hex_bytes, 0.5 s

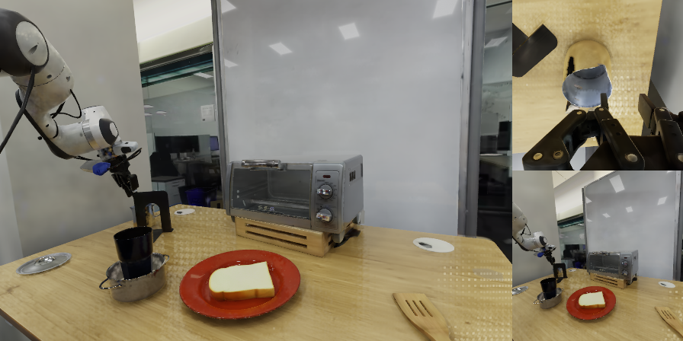R -496 201 972, 14 95 29, -81 -5 58, 40. Camera 326, -1 14 99, 100 6 0

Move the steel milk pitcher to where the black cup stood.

7D380A80B7E27ED7E48B5
